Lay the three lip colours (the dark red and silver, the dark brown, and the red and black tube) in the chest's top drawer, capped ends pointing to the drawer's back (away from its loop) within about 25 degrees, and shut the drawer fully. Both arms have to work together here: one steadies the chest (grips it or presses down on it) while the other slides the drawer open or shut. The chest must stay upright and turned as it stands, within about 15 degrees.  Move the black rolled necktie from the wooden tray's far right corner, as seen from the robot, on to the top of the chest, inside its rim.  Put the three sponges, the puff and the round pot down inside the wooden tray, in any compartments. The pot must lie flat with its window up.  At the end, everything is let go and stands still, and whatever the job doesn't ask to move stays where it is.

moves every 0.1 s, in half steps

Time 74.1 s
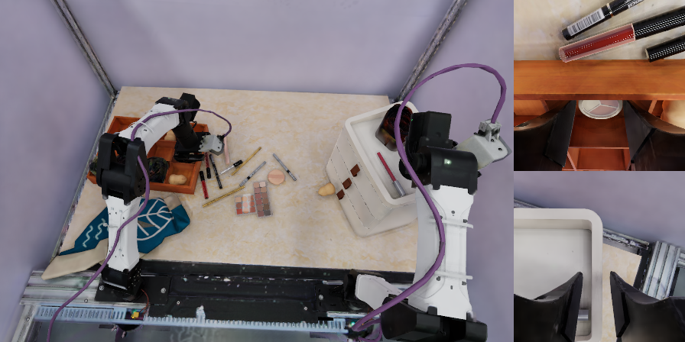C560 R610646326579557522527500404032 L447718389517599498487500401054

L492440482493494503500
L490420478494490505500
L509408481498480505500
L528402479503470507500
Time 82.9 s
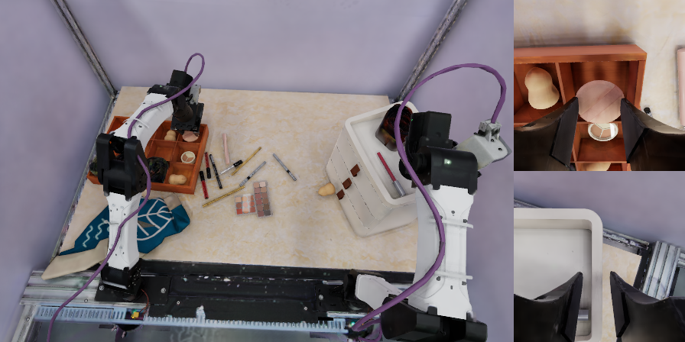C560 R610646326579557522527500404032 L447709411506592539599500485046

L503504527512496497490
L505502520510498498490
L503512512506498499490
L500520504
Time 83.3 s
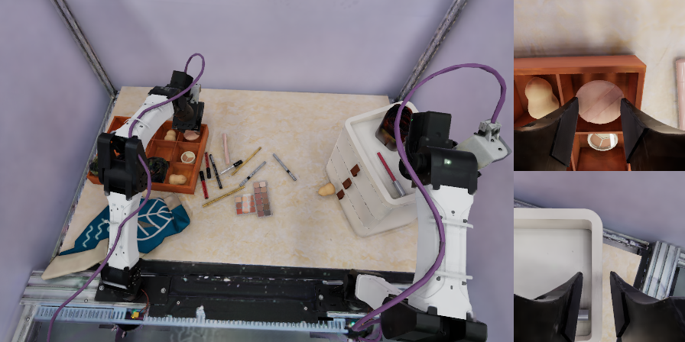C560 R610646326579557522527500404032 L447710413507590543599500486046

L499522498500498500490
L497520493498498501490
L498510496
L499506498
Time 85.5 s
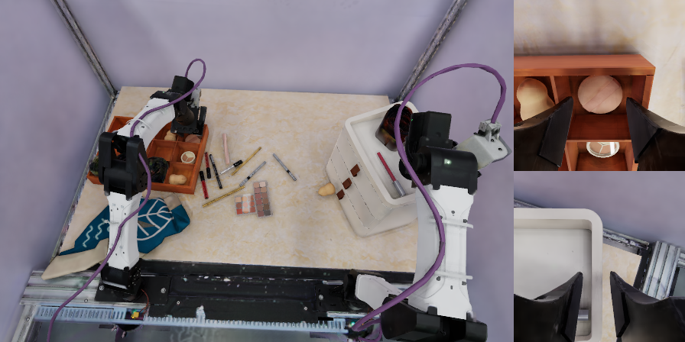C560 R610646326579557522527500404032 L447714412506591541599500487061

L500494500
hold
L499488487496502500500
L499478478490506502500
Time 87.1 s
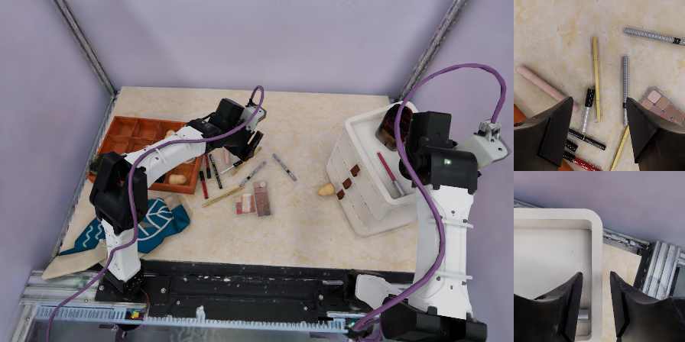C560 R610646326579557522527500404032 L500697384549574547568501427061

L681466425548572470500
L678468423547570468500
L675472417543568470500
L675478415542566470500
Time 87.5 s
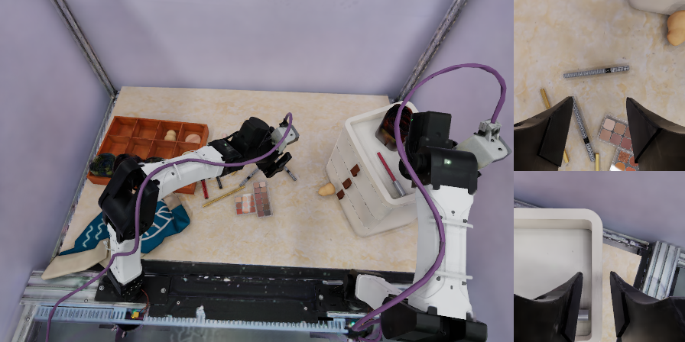C560 R610646326579557522527500404032 L525693371571558539543509410061

L661492419536560473500
L646510424530556478500
L615510444525544482500
L594494460523534483500
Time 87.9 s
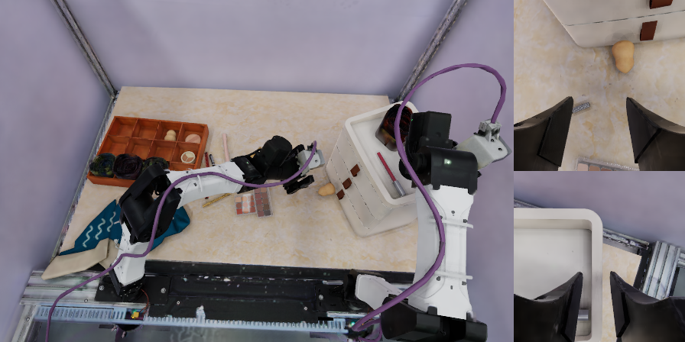C560 R610646326579557522527500404032 L543696360582551527522515404061

L571480477519524483500
L556478484515518485500
L542488486510514489500
L534500487506512493500
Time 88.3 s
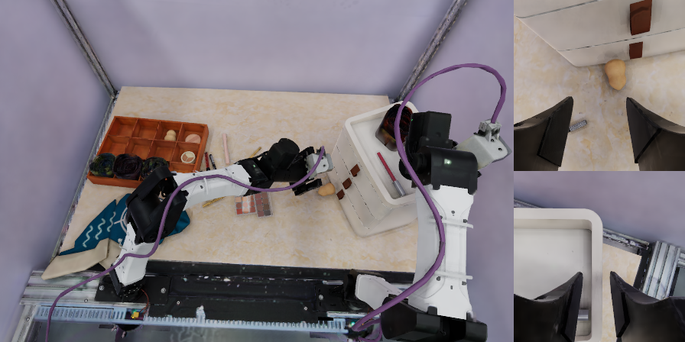C560 R610646326579557522527500404032 L550694357585546524517520403061

L526506489504510494500
L522504490504510494500
L519506489504510494500
L517504490504510494500
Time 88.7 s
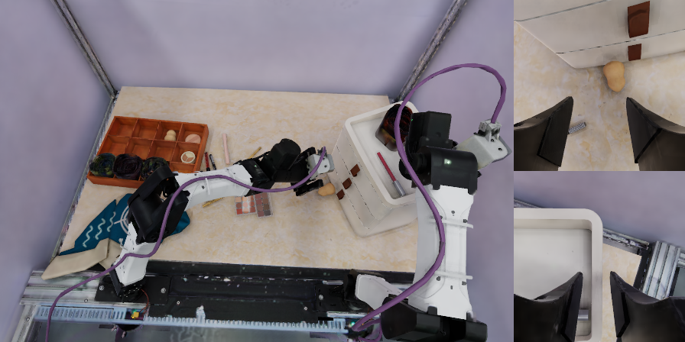C560 R610646326579557522527500404032 L551694357586546524516520403061

L517504490504508494500
L516504491505508496500
L512504492503506497500
L506502495
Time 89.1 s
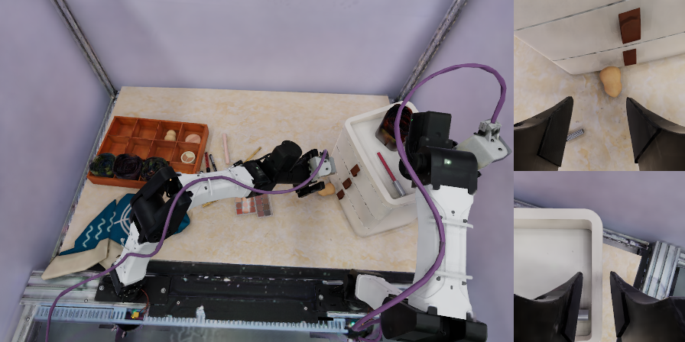C560 R610646326579557522527500404032 L553695356588543521513521403061

hold
hold
L496504502
L496504502
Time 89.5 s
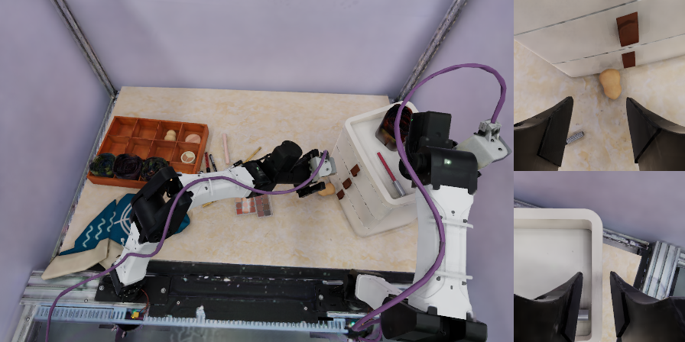C560 R610646326579557522527500404032 L554694356588542521513521403061

L496504502
L496504502
L496504502
L496504502
L496504502
L507510506500496500500
L516516512501496497500
L535542515503494497500
L554560518503494497500
L562560516502496495500
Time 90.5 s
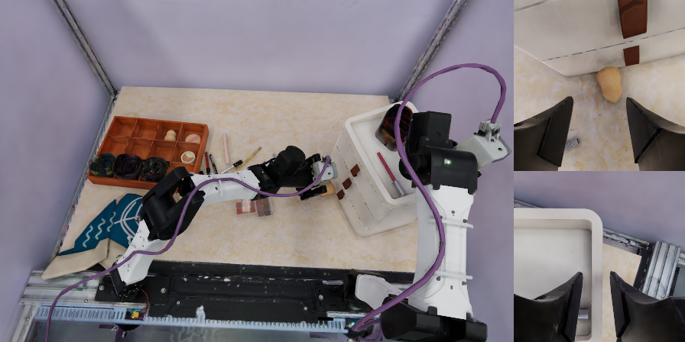C560 R610646326579557522527500404032 L557704357587545521513521403061

L564552511502498495500
L555534510503498492500
L551518510503496492500
L542506510503496492500
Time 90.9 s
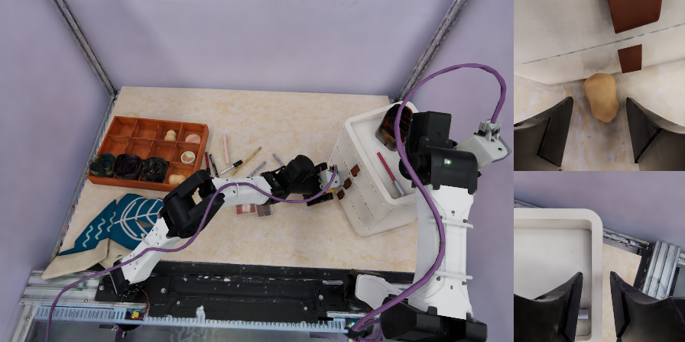C560 R610646326579557522527500404032 L564716357587546520511521403061

L536500508501496493500
L528496505501498493500
L524492505502498495500
L517494503
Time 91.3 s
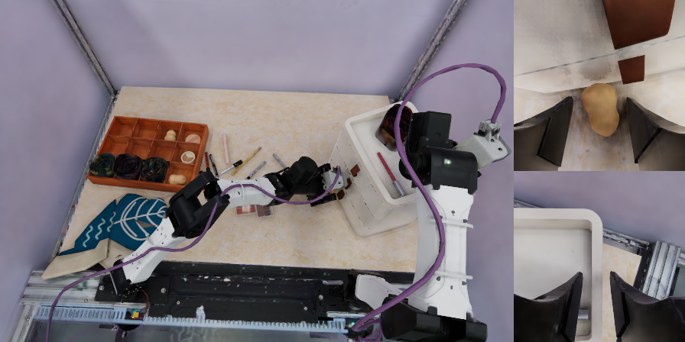C560 R610646326579557522527500404032 L566717358587545520511521403061

L513494501
L509494500
L509494500
L509494500
L509494500
L509494500
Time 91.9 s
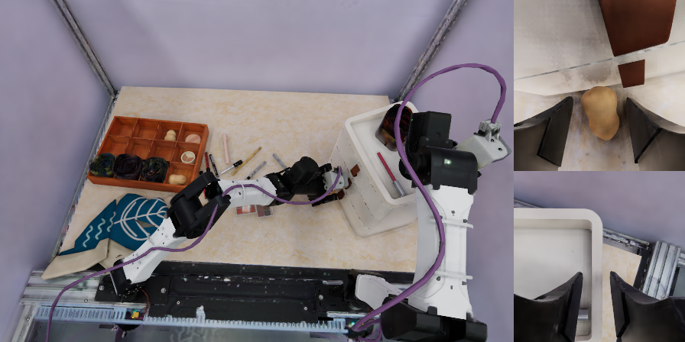C560 R610646326579557522527500404032 L567717358587544520512522403061

L504494500
L503494501
L501494502
L500494504
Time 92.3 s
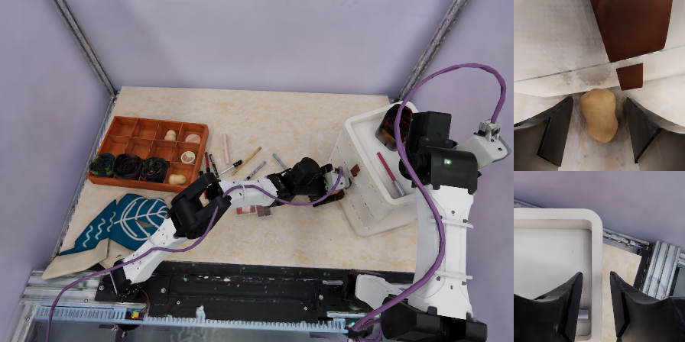C560 R610646326579557522527500404032 L568717358587544521512521403061

L499494503
L501496502
L501496502
L499496503
L501496502
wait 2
L498498501500500500460
L498500501500500500460
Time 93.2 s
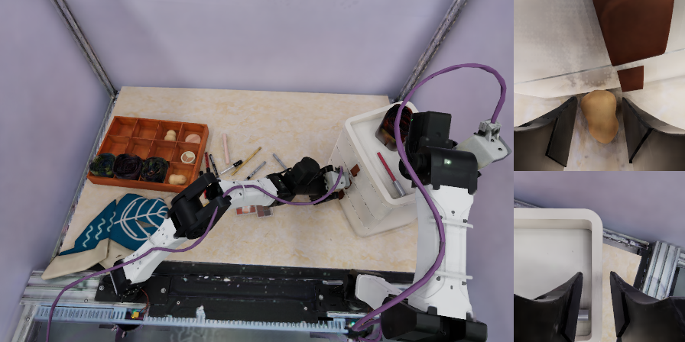C560 R610646326579557522527500404032 L568716358587544521513521403040

L498498501500500500460
L500498500500500500472
L498498501500500500472
L498498501500500500472
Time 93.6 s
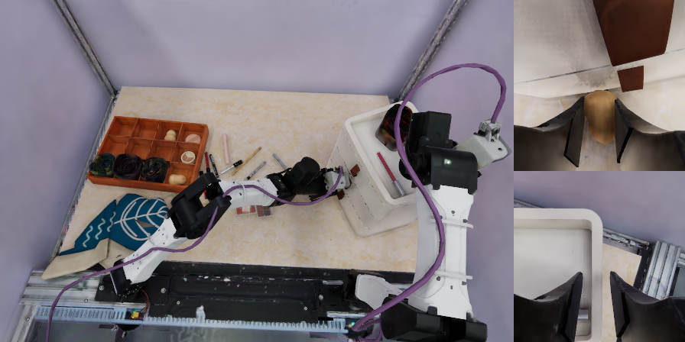C560 R610646326579557522527500404032 L568716358587544521513521403029

L488490497498500501490
L477484493497502503490
L455460492495500504490
L435438487494498507490
L401408489491492509490
L375386499491488509490
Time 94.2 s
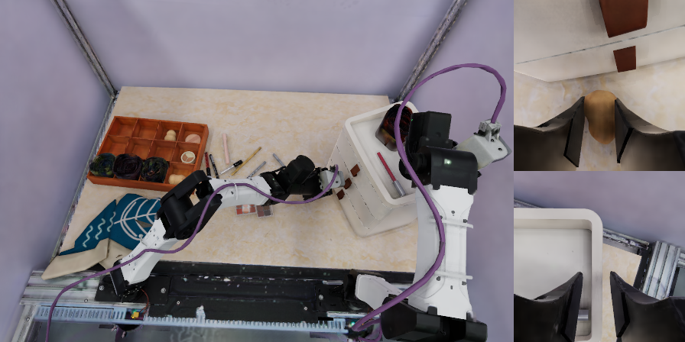C560 R610646326579557522527500404032 L560711356585548521513519403029

L345386512487482510490
L327400520486480513490
L316428525482474519490
L307456523478470525490
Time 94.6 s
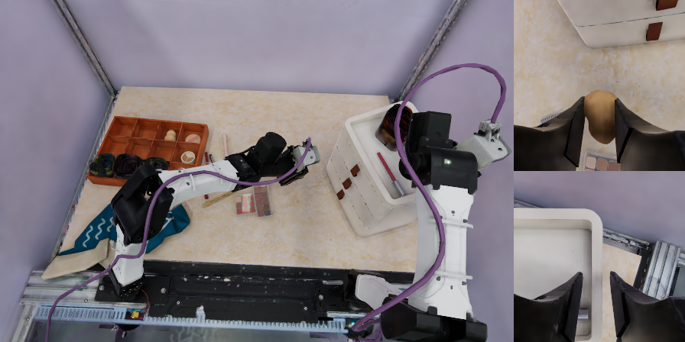C560 R610646326579557522527500404032 L537691363581550531525517405029

L305476519474466529490
L300486519473462532490
L299492520472456530490
L297498521470452531490
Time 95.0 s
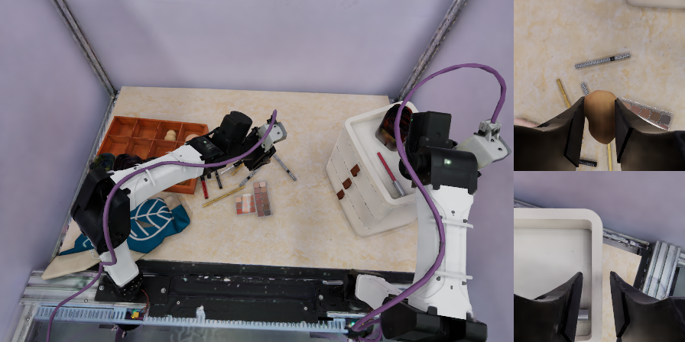C560 R610646326579557522527500404032 L510683371569559541543513411029

L298506523469448529490
L300510524468446527490
L305512528469444525490
L309506533472444521490
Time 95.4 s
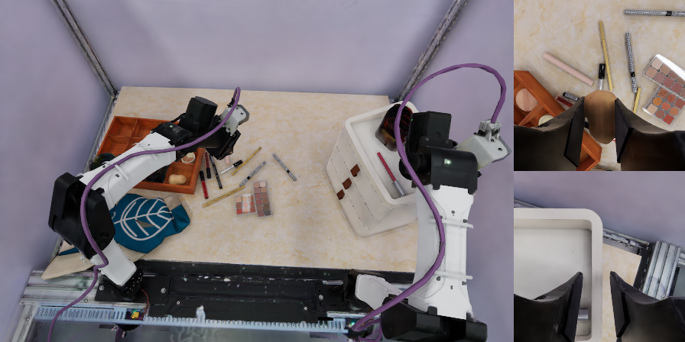C560 R610646326579557522527500404032 L481684379549572550565508425029

L317498540476444515490
L323496546479444512490
L330508550479446507490
L337524553476448504490
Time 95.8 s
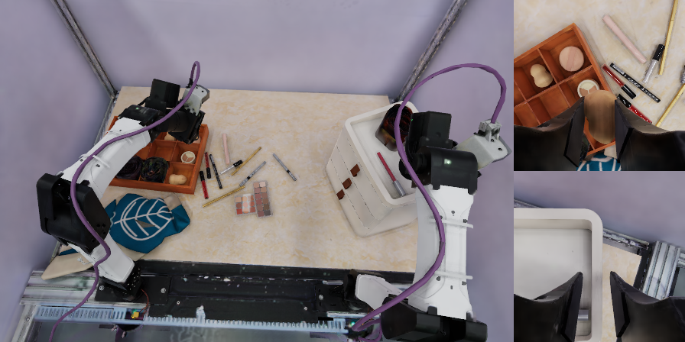C560 R610646326579557522527500404032 L457680388532576557582507444029

L345550560472452501490
L350566562471456500490
L357574566473460499490
L362572568477464497490
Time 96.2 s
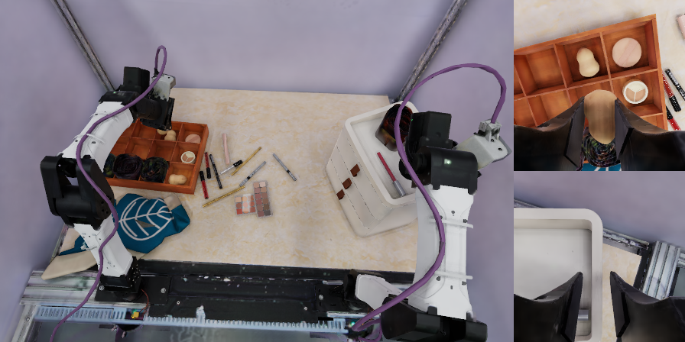C560 R610646326579557522527500404032 L429688404516581557595503469029

L374572572480470496490
L383576572485474496490
L408574563489480496490
L429570556494486496490
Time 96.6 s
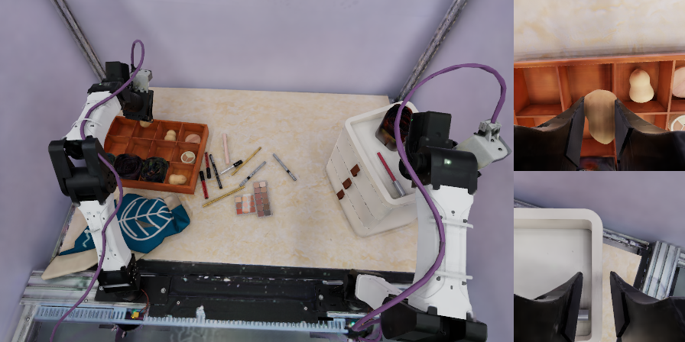C560 R610646326579557522527500404032 L409698418507583556599502484029

L463560534495492498490
L483548521
L499536507
L500530504
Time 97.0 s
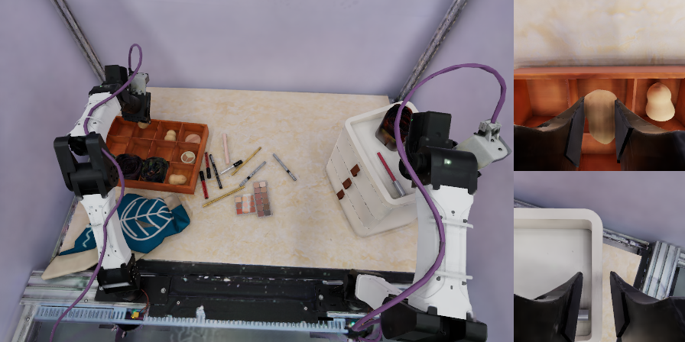C560 R610646326579557522527500404032 L405704422506583555599502487029

L503534501
L502544495
L503556488493502499490
L502560486490502498490
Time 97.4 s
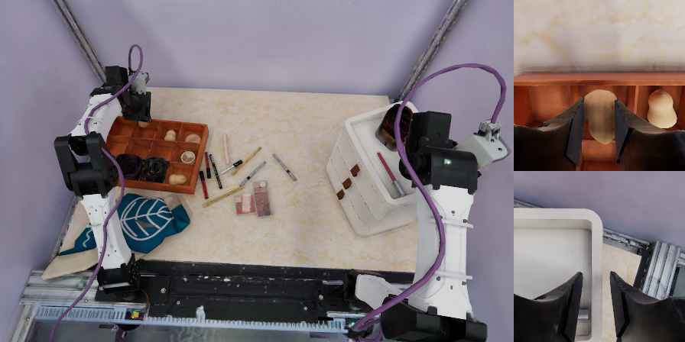C560 R610646326579557522527500404032 L405705423505582557599502487029

L504562485490502498490
L502558486492502497490
L505560478488502497490
L506558473486502498490
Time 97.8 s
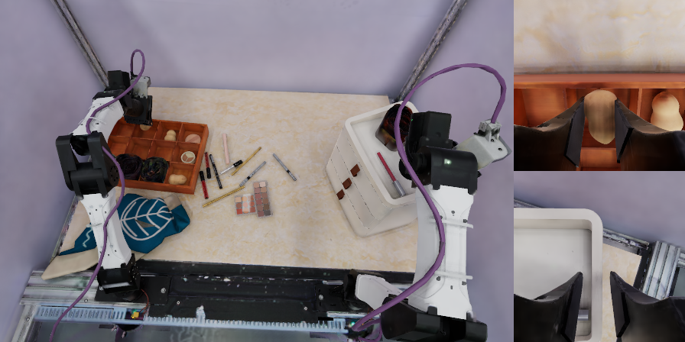C560 R610646326579557522527500404032 L405709423506582557599502487029

L506550475488502497490
L505544478488502497490
L506540480490502498490
L505534482490502498490
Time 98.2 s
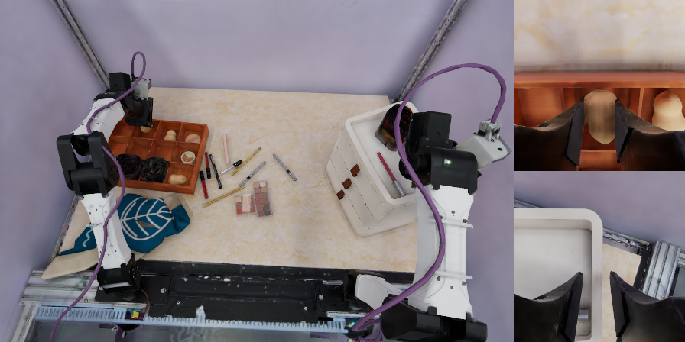C560 R610646326579557522527500404032 L405711422506583556599502487029

L505534482490502498490
L504534480490502498490
L505532482490502498490
L504526485492502497490
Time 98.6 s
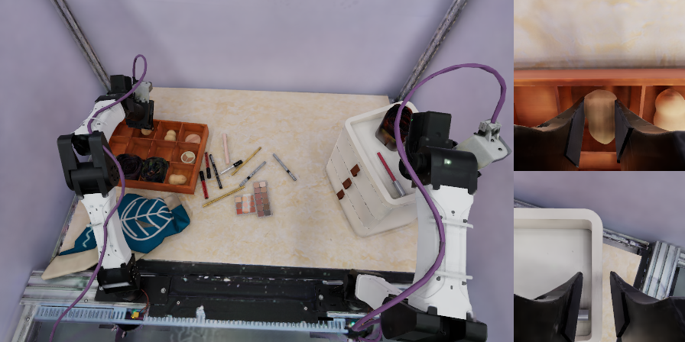C560 R610646326579557522527500404032 L406714420506584553599501487029

L503514492
L502504495
hold
L500496500
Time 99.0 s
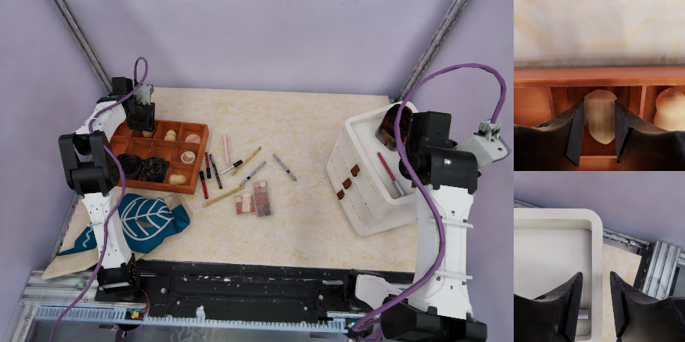C560 R610646326579557522527500404032 L406715420507585552599500486029

L500494500
L498496501
L500496500
L500496500
L497496499
L498496501
L498496501
L500496500500500500521
L500496500500500500521
L498496501500500500520
L498496501
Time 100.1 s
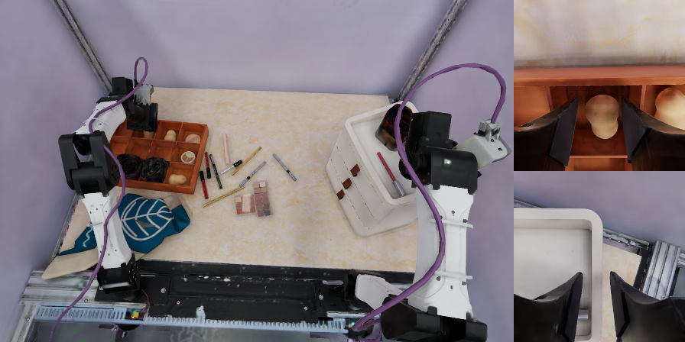C560 R610646326579557522527500404032 L406716419507585552599500486049

L498496501
L499494503
L499494503
L499494503
L499494503
L499482494498500501500
L502472484493500499500
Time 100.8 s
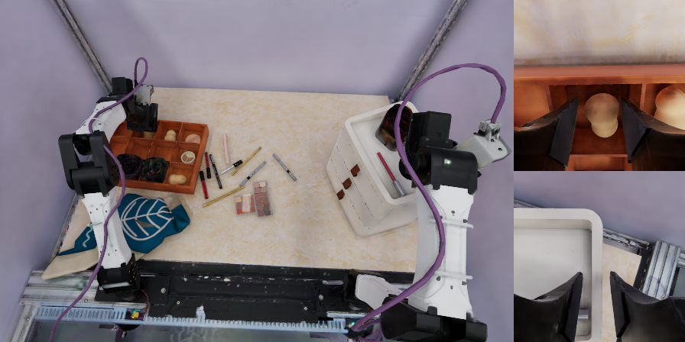C560 R610646326579557522527500404032 L406715419508586551599499486049

L504438485496502500500
L507408490
L531378495513506499500
L557356496525510498500
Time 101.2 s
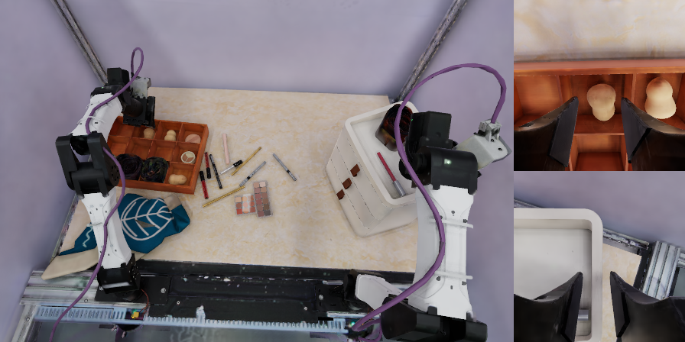C560 R610646326579557522527500404032 L406708419508586550599499486049

L603362471531518497500
L643368453535524495500
L676398437535530491500
L686418441538532487500
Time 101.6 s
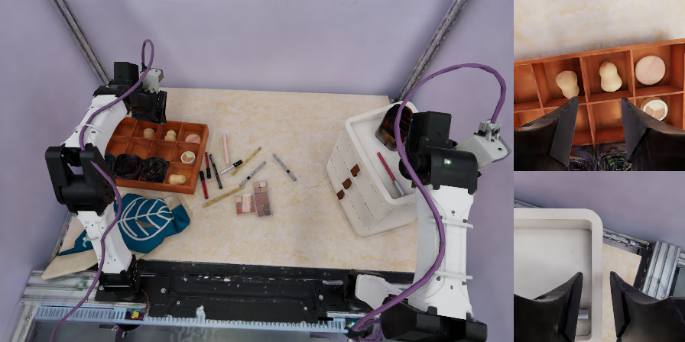C560 R610646326579557522527500404032 L426689410516579559596500473049

L678440442537532485500
L672450443539530485500
L670454444540532482500
L673452442541532479500
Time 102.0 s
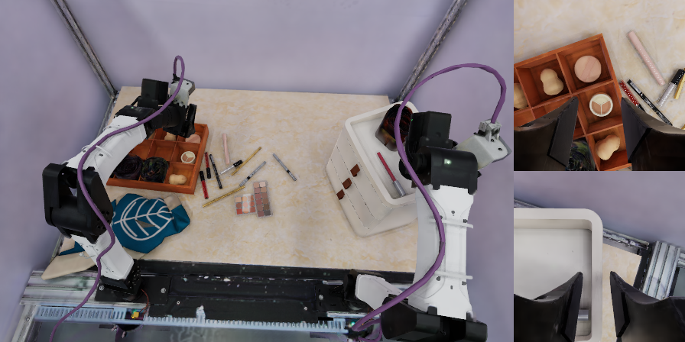C560 R610646326579557522527500404032 L453685397532570564589500455049

L674448444542532477500
L675448441542532472500
L674452439540532471500
L671452437539532469500
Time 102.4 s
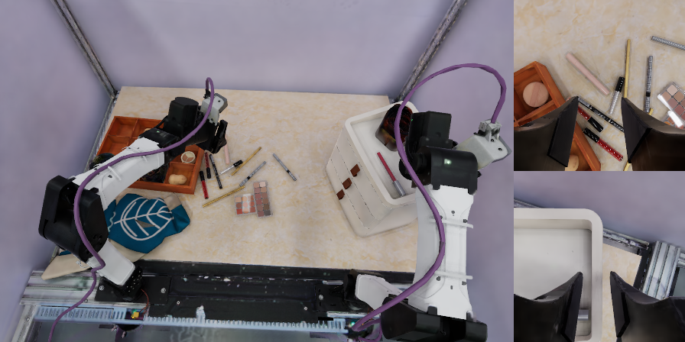C560 R610646326579557522527500404032 L480682385552557564578500437049

L671452437535532467500
L669450433535532465500
L670448430532532464500
L671452428529534463500
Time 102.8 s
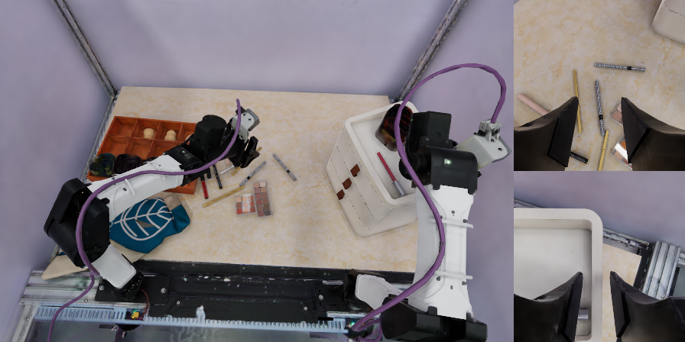C560 R610646326579557522527500404032 L506677373571541557563500422049

L673464427526534464500
L674480424520536467500
L673482421516536467500
L674464420517536464500
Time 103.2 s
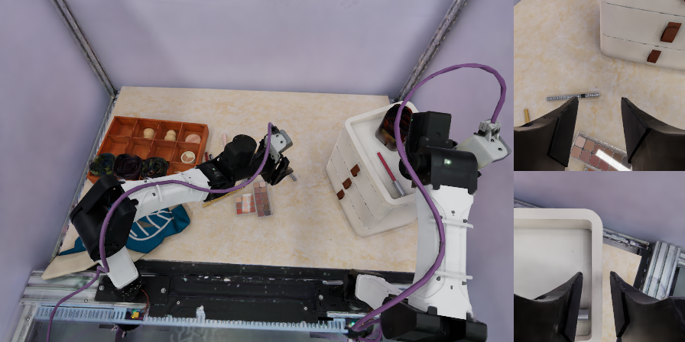C560 R610646326579557522527500404032 L531680360585531543546500411049

L665440428518534461500
L655432435517530460500
L621440448513524466500
L596454459510518474500
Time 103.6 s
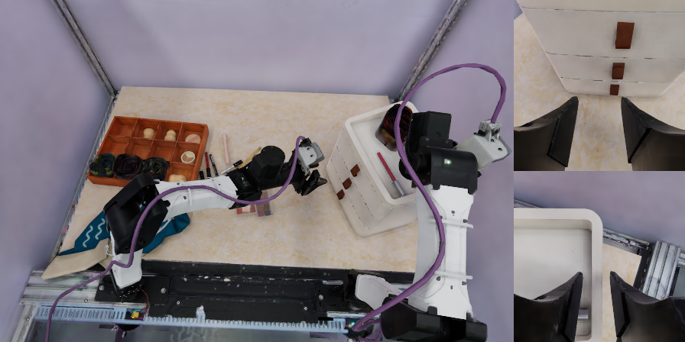C560 R610646326579557522527500404032 L552675350594517531531500405049

L566468471504512480500
L550472480503508483500
L537478484503504488500
L529482487501502488500
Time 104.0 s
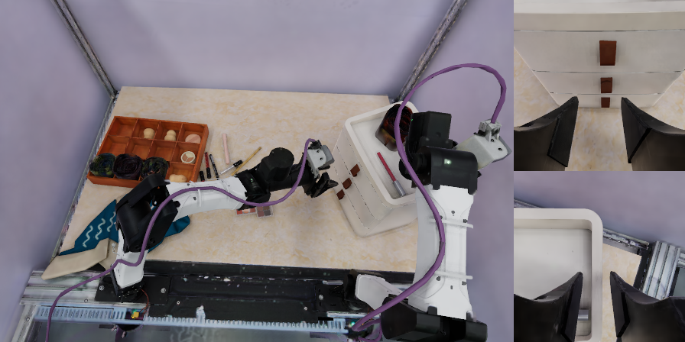C560 R610646326579557522527500404032 L558674348595514527527501404049

L525484487502502490500
L520484491502500490500
L516486493502500490500
L515486493500500491500
L516486493500500491500
L516486493500500491500
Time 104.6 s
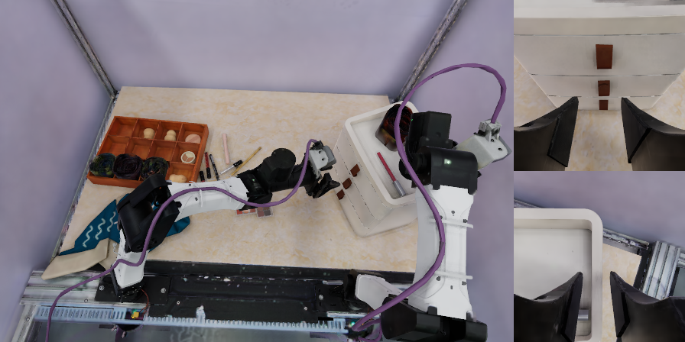C560 R610646326579557522527500404032 L559673347596513526527501404049

L515486493500500491500
L509488496501500493500
L503490501
L500494504
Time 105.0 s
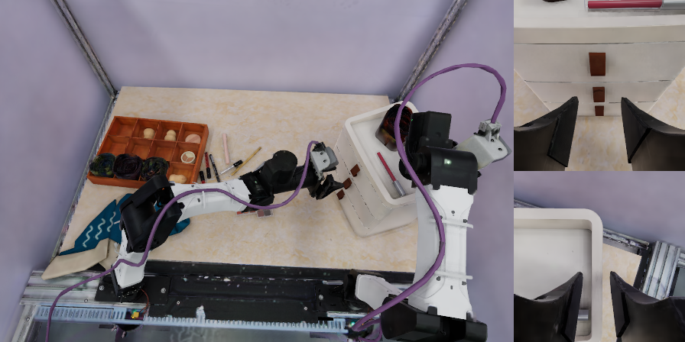C560 R610646326579557522527500404032 L561672346596509526526500403049

L499498503
hold
L497504503
L497504503
L497504503
L499504503
L499504503
L499504503
L499504503
L498504501
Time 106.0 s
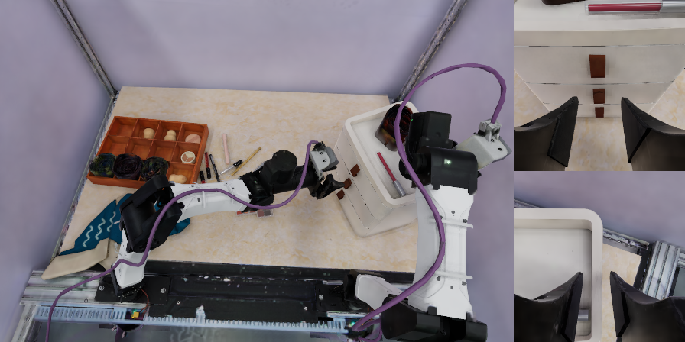C560 R610646326579557522527500404032 L561671346596509526526500403049

R506512513503496501513 L511510506498496505491
R513522525505492502513 L523516512497494508491
R521540528504492500510 L540516517497494508493
R528550525504494500500 L550518513497496508500
